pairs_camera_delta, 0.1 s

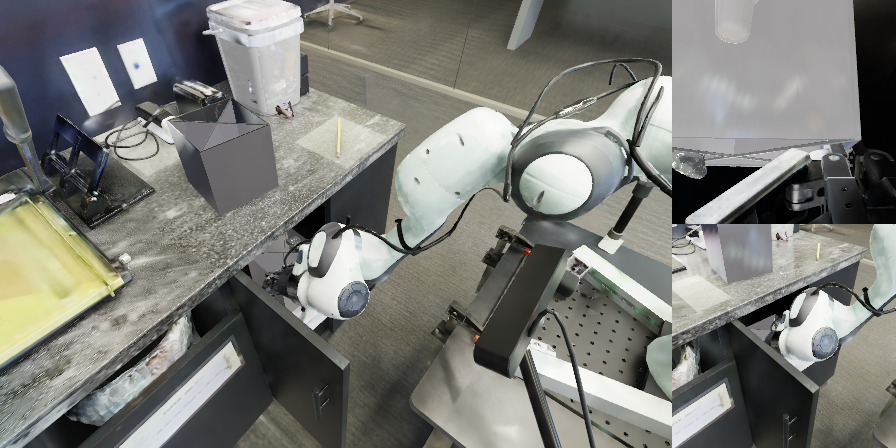R -166 133 919, -57 0 82, -69 54 -48, 4. Camera 909, 0 -69 -72

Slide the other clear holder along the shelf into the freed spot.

position x=+8 y=+4 z=-7 rotation rx=-0.4 ry=+0.7 rz=+1.4 grip=-3
